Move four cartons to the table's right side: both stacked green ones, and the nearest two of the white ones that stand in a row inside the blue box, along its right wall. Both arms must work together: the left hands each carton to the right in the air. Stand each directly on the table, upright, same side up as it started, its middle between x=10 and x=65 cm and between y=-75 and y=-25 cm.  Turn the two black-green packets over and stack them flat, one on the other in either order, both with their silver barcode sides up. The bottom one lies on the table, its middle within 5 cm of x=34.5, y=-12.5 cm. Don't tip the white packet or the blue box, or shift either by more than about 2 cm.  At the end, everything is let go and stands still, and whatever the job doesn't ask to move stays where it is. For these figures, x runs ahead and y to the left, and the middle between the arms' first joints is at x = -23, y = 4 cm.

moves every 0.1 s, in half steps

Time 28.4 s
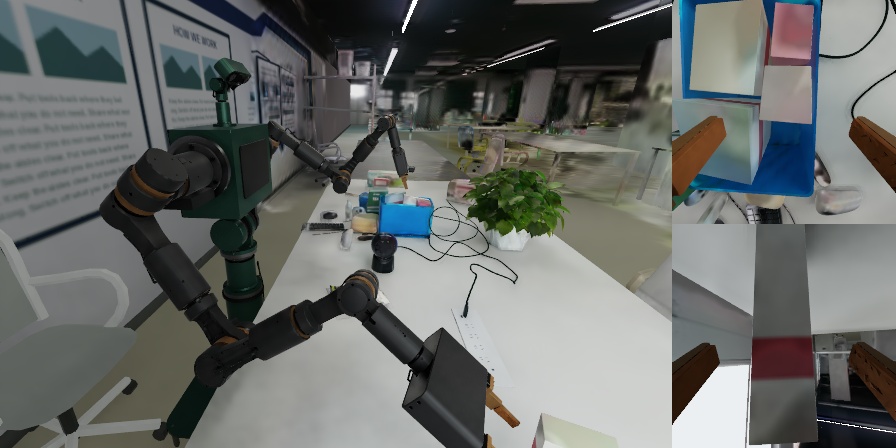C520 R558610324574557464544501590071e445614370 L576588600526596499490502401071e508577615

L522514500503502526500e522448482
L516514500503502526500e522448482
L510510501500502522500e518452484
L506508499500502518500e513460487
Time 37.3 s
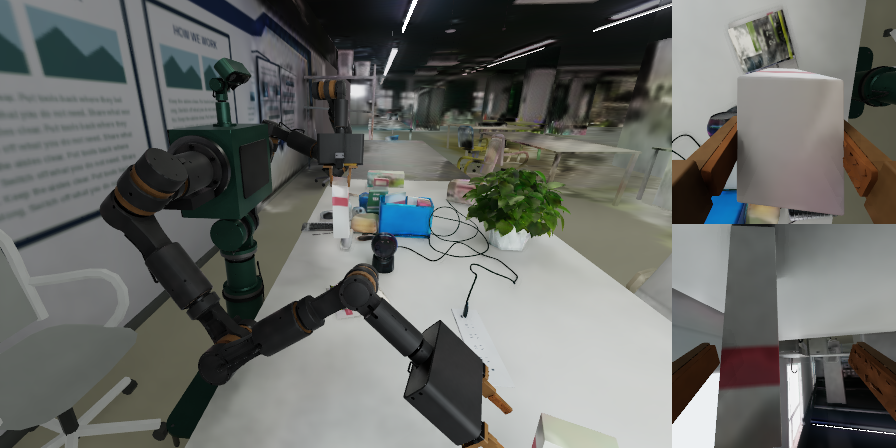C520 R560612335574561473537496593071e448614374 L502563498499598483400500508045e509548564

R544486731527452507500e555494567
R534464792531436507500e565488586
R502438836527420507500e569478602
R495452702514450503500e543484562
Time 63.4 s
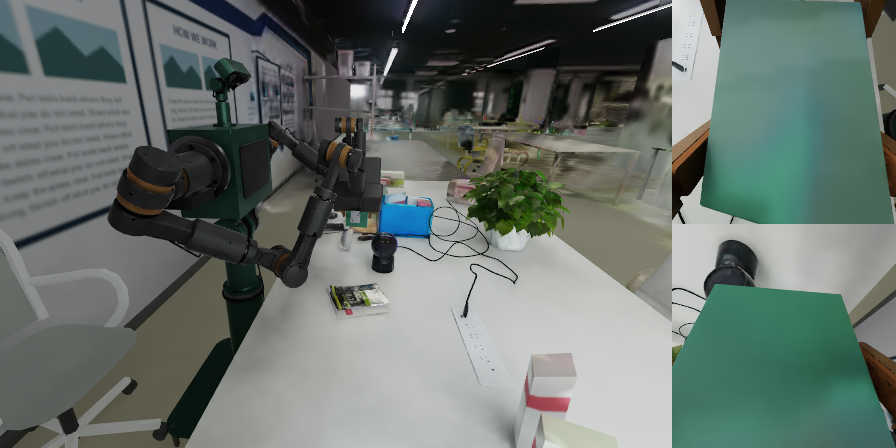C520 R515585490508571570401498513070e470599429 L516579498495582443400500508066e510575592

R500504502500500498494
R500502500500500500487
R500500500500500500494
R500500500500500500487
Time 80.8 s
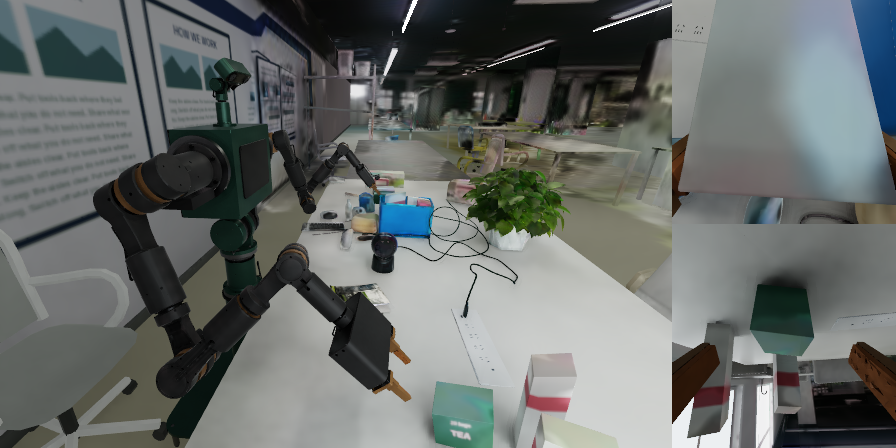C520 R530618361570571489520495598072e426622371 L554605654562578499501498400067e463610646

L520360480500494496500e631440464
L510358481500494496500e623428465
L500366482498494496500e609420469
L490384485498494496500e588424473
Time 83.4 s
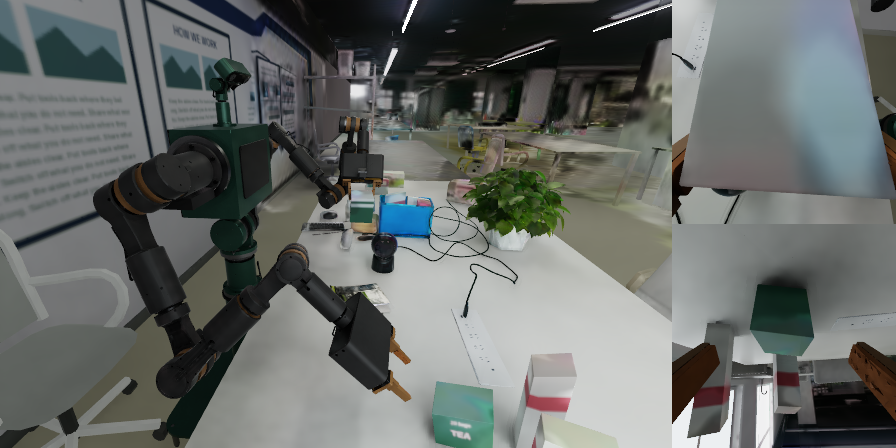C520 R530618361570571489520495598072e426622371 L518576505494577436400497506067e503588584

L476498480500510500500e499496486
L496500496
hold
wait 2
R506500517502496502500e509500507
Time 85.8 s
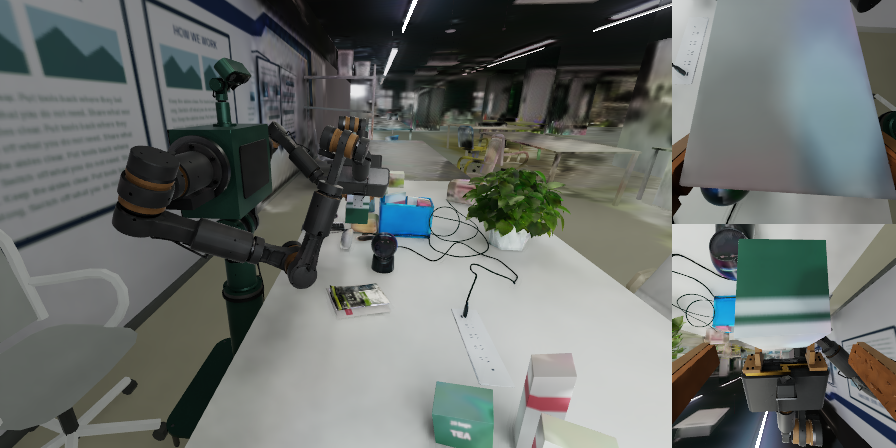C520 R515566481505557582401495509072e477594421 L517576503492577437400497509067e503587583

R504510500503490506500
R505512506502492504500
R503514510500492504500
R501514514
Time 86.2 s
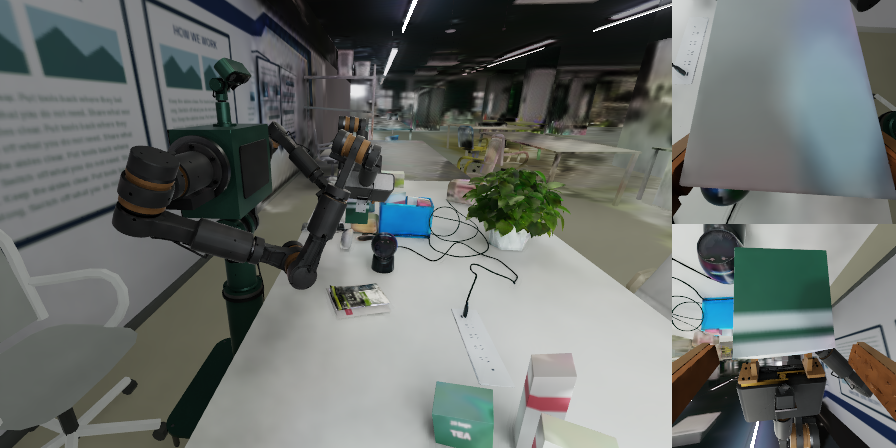C520 R516570481497557582400491503072e477594420 L517576503492577437400497509067e503587583

R499512514
R497506508
R494502505
R494502505
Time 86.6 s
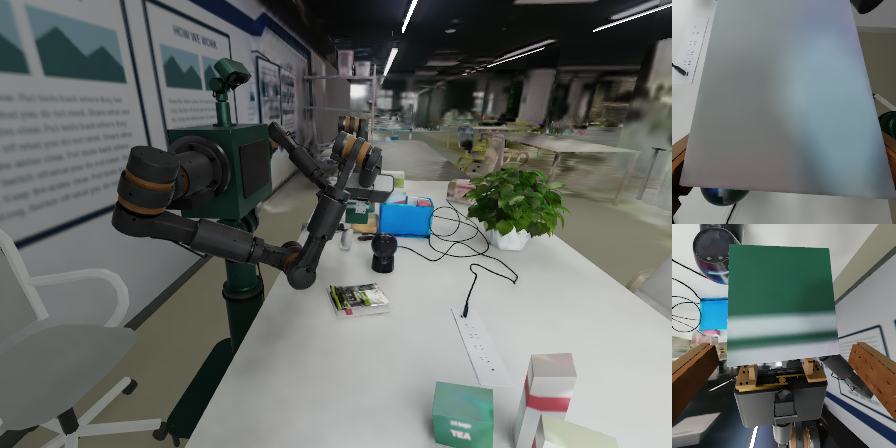C520 R515571483497557582400491502072e476595421 L517576503492577437400497509067e503587583

R495502507
R497506510
R500510516500502498500
R500514518500504498500
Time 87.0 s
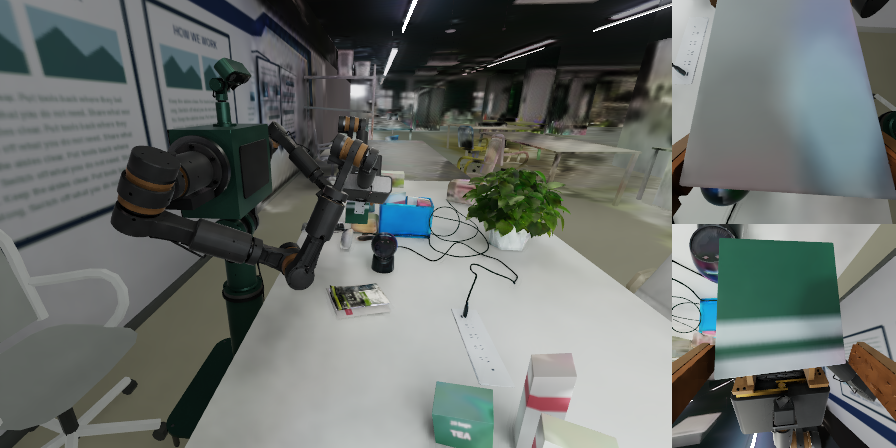C520 R515572486498557582400491504072e475596423 L517576503492577437400497509067e503587583

R500514518500504496500
R502512518500504496500
R502512518500504496500
R502512518500506496500
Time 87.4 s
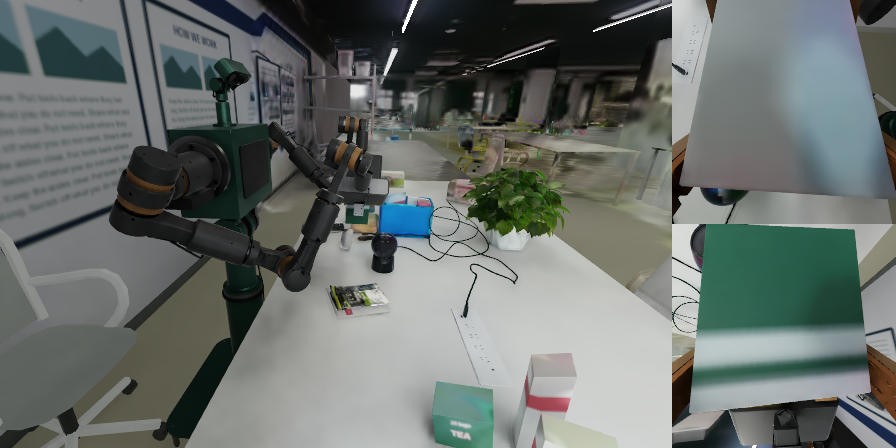C520 R516575489503557582400495507072e472598424 L517576503492577437400496508067e503587583

R502512518500506498500
R501508510500502498494
R500502502500500500494
R500500500500500500487
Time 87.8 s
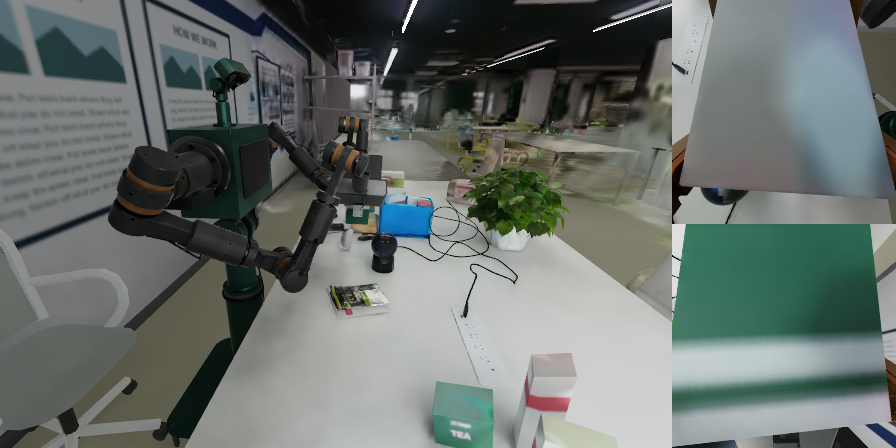C520 R516576491505557582400495509069e471600426 L517576503492577437400496508067e503587583

R500500500500500500494
R500500500500500500487
R500500500500500500494
R500500500500500500494
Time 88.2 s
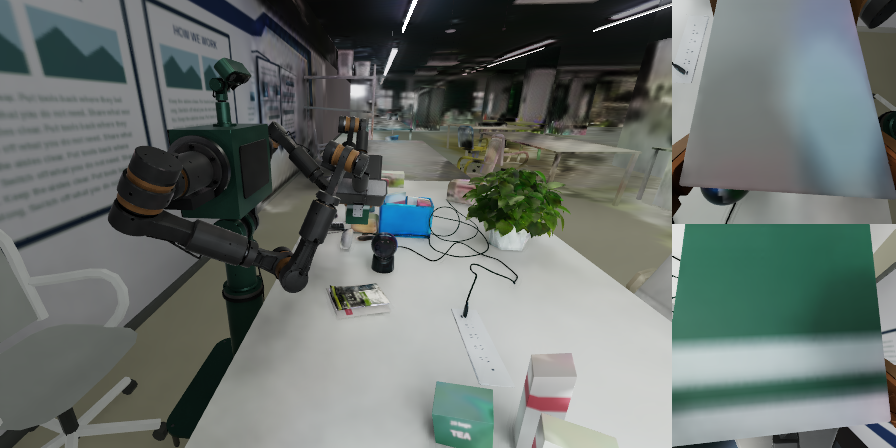C520 R516576491505557582400495509068e471600426 L517576503492577437400496508067e503587583

R500500500500500500494
R500500500500500500504
hold
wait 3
L500500500500500500514
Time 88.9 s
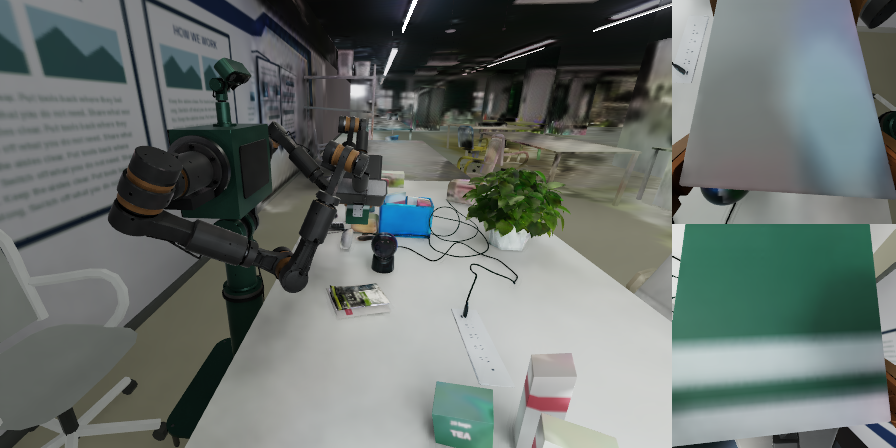C520 R516576491505557582400495509068e471600426 L517576503492577437400496508067e503587583

L500498500500500500505
hold
hold
R500498498 L500494504
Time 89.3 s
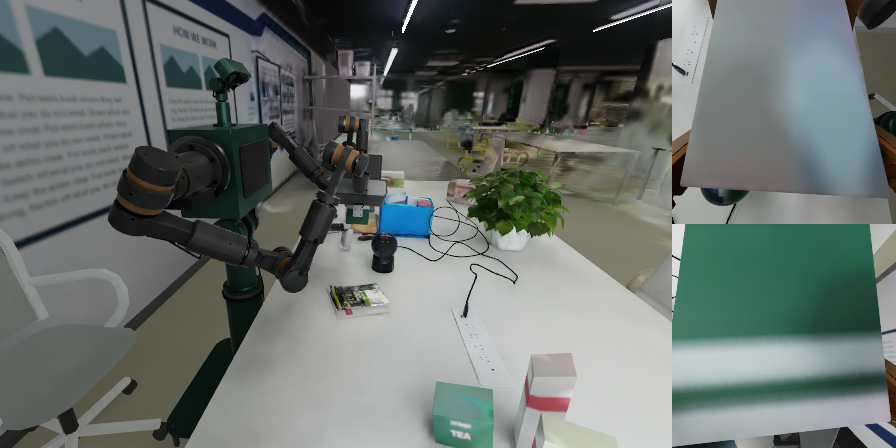C520 R516576491505557582400496509068e471600426 L517576503492577437400497509071e503587583

R500494496 L501490506
R499490492 L501482510
R499486488 L503478514
R499484488 L503476514
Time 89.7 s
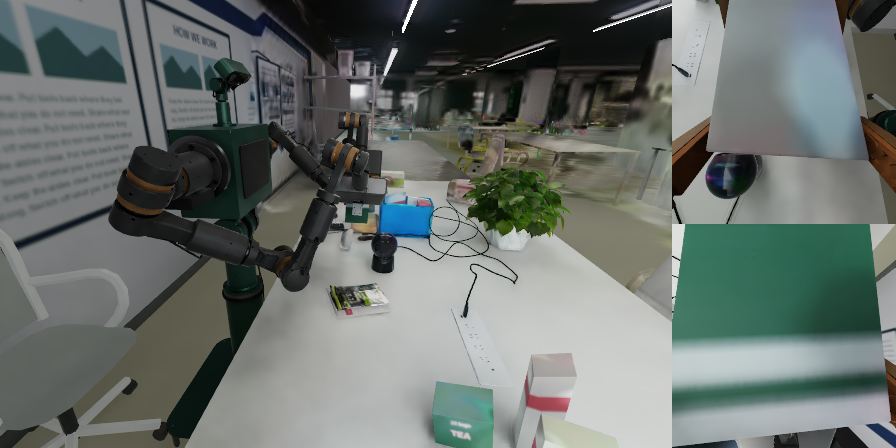C520 R515574490504557582400495508068e472599425 L517572505491577436400497509071e504584583

R499484488 L501476514
R499486488 L501476514
R501486488 L503476514
R501486488 L503476514
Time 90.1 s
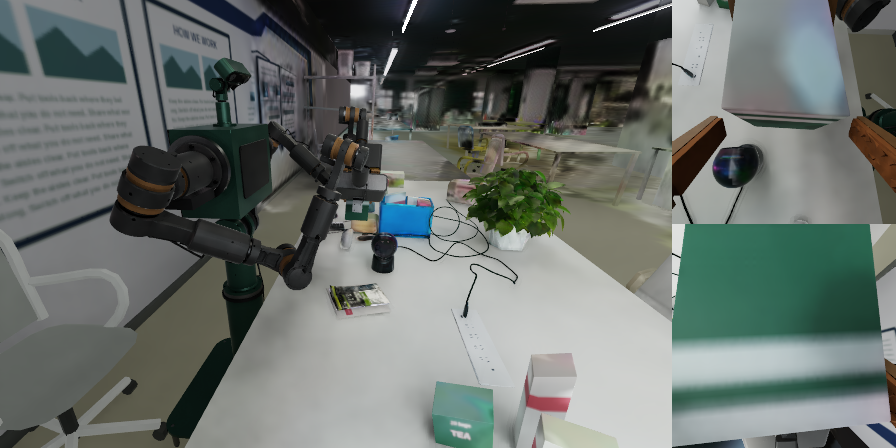C520 R515571487504557582400495508068e473597424 L517567508491577436400497509071e506581583

R499484488 L501476514
R499484488 L501476514
R499484488 L503476514
R499490494 L503486510
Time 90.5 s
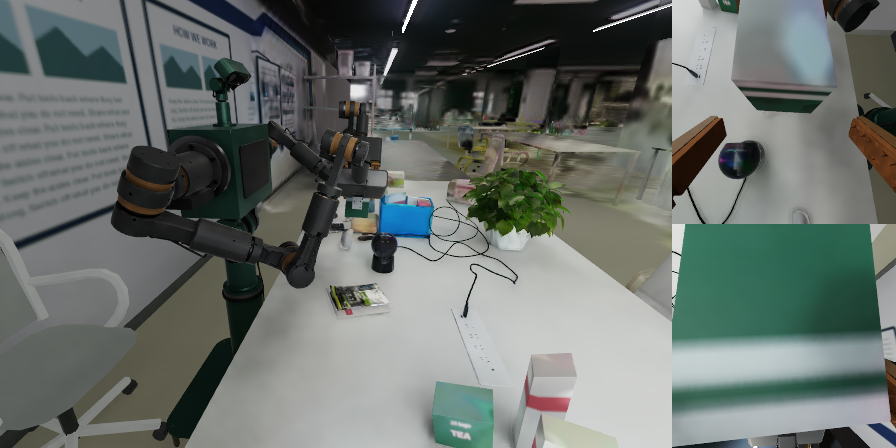C520 R515568485504557582400495508068e475595423 L517562511492577436400497509071e508578584

L502494504
hold
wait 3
R511506493502506502500e495508494
R542524476505520508500e486524477
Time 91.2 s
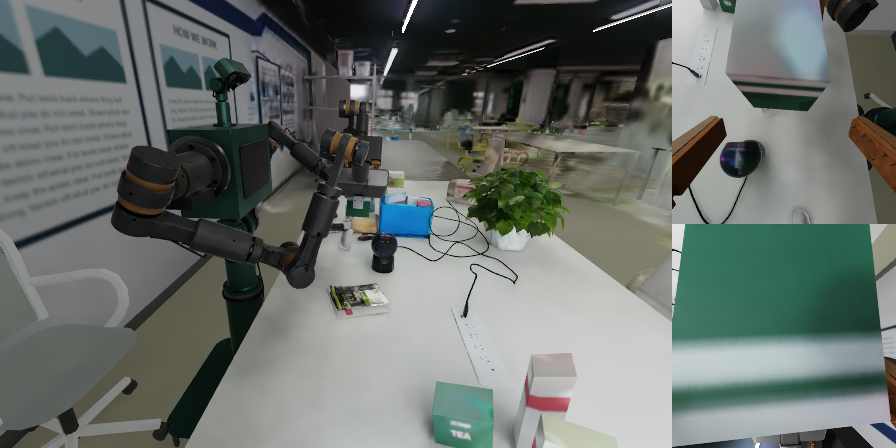C520 R516568485505556582401495510068e475595423 L517562511492577436400497509071e508577584

R579550450509540513500e473544456
R608580417512558517500e455562438
R624610377510568517500e440572426
R624634338506574516500e425574417
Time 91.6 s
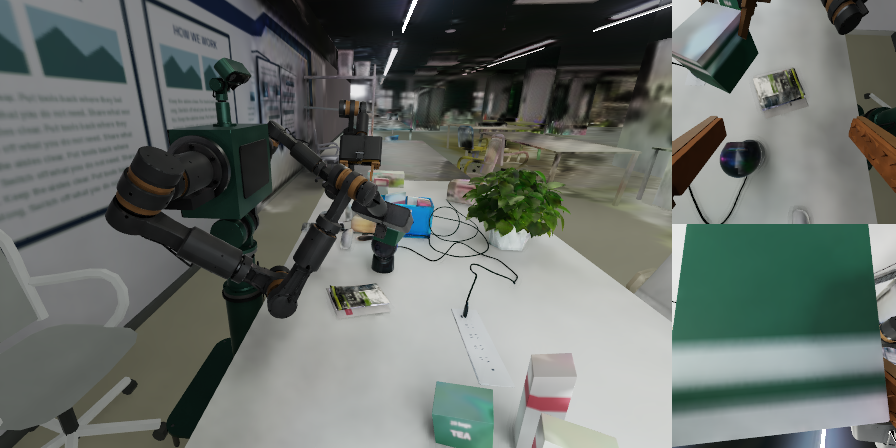C520 R538583468533551579413483547068e467607411 L517562511492577436400497509071e508577584

R607646304499578510500e410570411
R580648283492576505500e400562410
R550640278486566501500e399550414
R521620289482556500500e403536421
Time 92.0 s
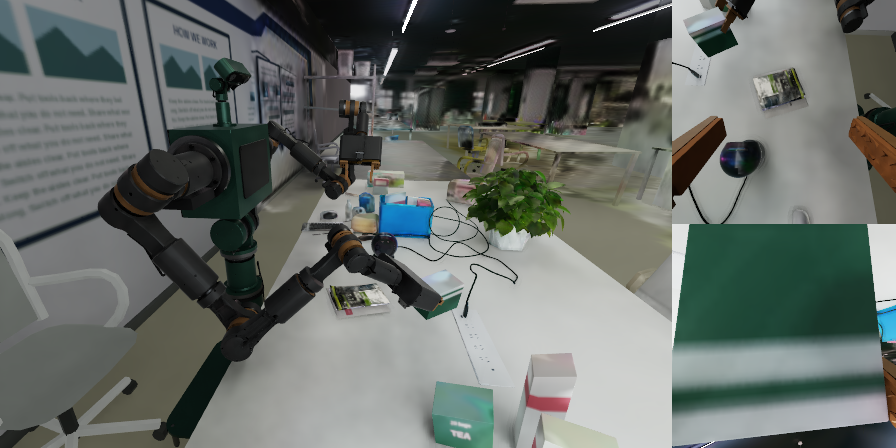C520 R557615418570556544456484589068e445621391 L517562511492577436400497509071e508577584

R501592317482544498500e415524434
R490564364483530496500e433514451
R490538421490518499500e459508472
R495514470496506500500e485502489
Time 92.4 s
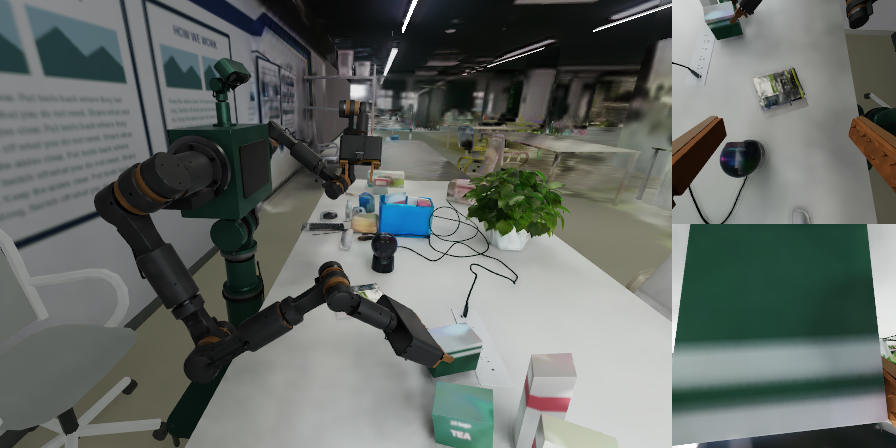C520 R556627393578558524475494597068e433624382 L517562511492577436400497509071e508577584

R499502494
hold
hold
hold
R500504500
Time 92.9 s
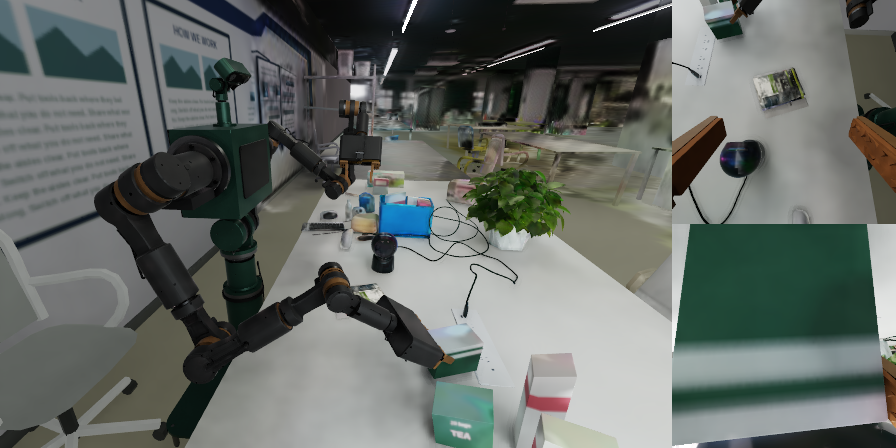C520 R556627393578558524475494597068e432624381 L517562511492577436400497509071e508577584

R500510500
R500516500
R500518500
R500516500
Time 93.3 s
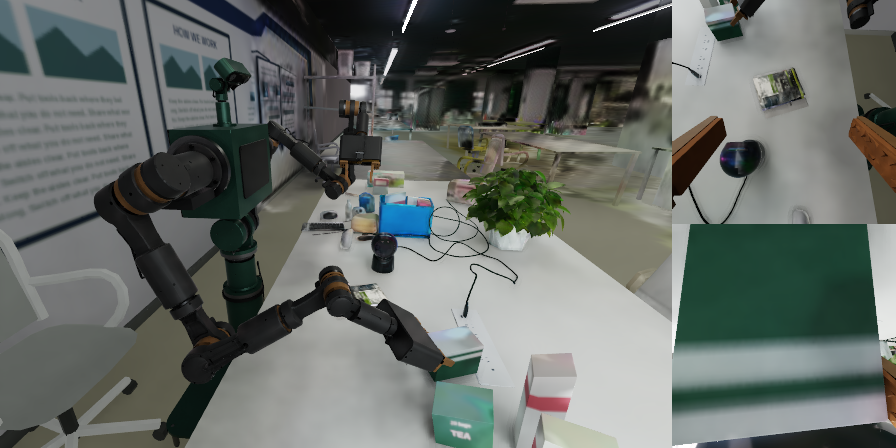C520 R557630393578558524475494597068e432624382 L517562511492577436400497509071e508577584

R500514500
R498508500500500500514
R498502500
hold
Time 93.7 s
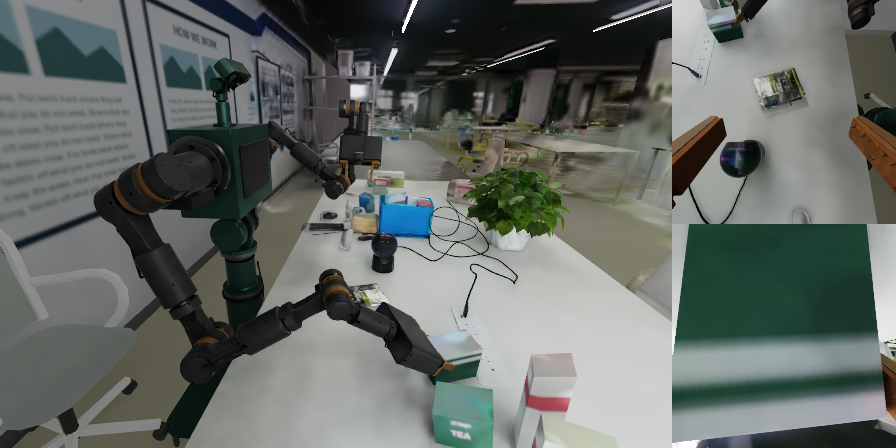C520 R556631393578558524475494597072e431625382 L517562511492577436400497509071e508577584

hold
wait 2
R498498500
R494494499
R487492495
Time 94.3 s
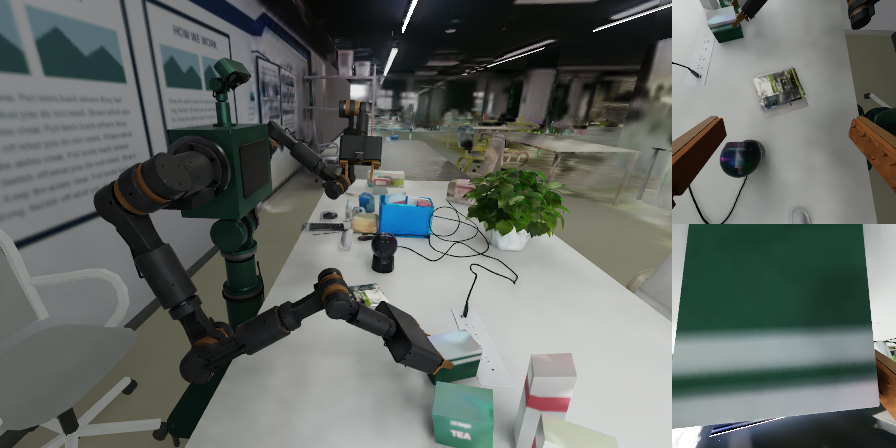C520 R556630393578557524475494597072e430625382 L517562511492577436400497509071e508577584

R483490496
R481488496
R481486494
R481486494
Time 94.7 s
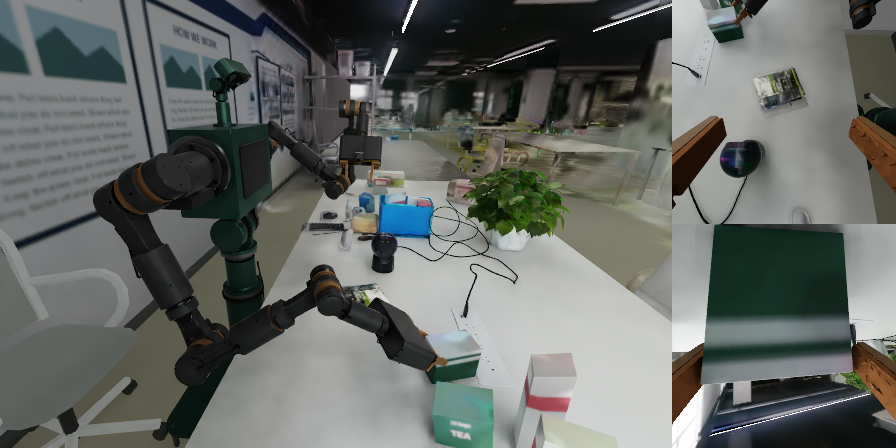C520 R552628392578557524475494597072e428625381 L517562511492577436400497509071e508577584

R481486494
R481486494
R481486494
R479486494
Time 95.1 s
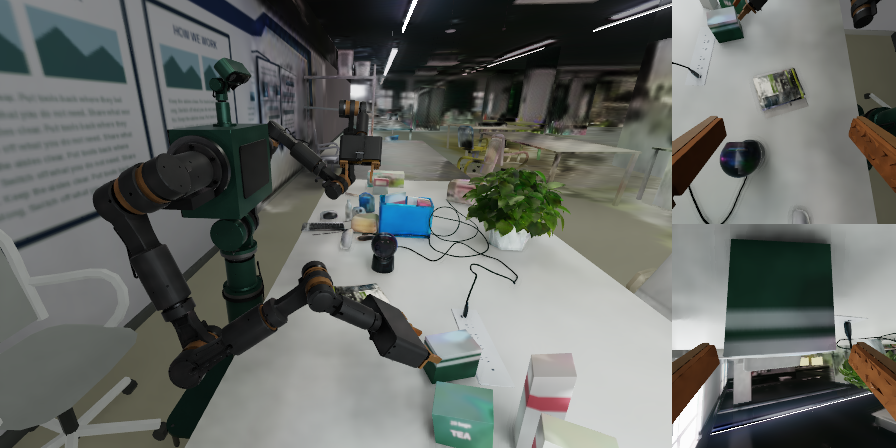C520 R548625391578557524475494597072e426625380 L517562511492577436400497509071e508577584

R479484494
R479484492
R479484492
R479486494
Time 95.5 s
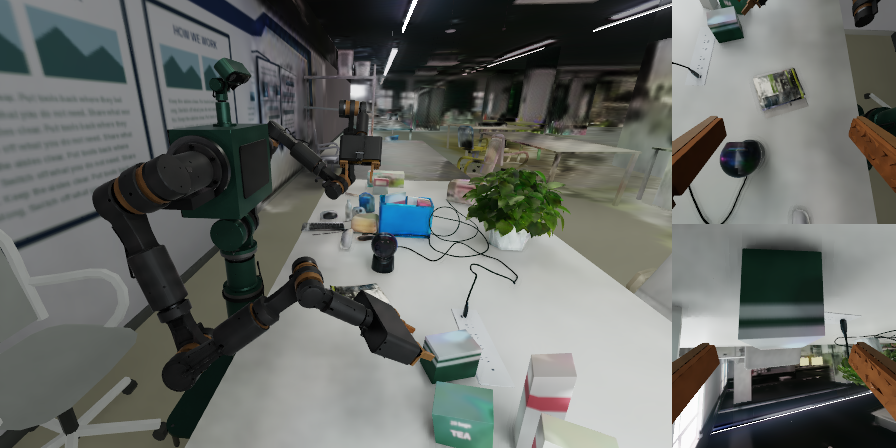C520 R544622389578557524475494597072e424625378 L517562511492577436400497509071e508577584

R479486494
R479486494
R481484494
R481484494
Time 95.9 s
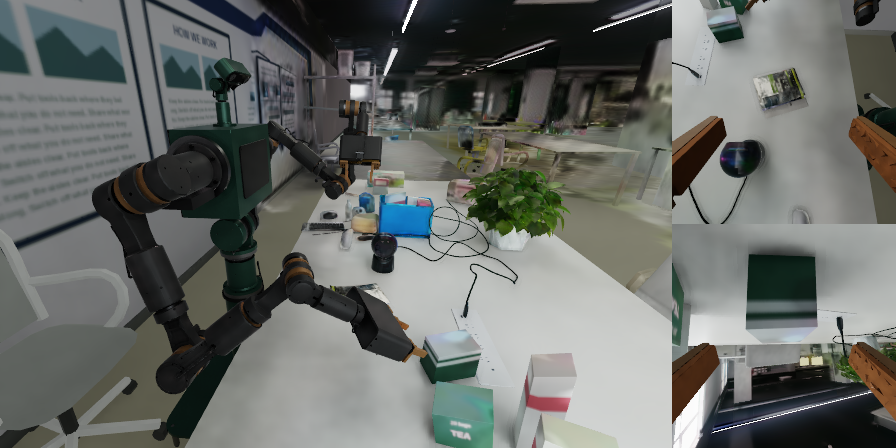C520 R539619388578557524475494597072e422625376 L517562511492577436400497509071e508577584

R479484492
R479486492
R479486494
R488490497
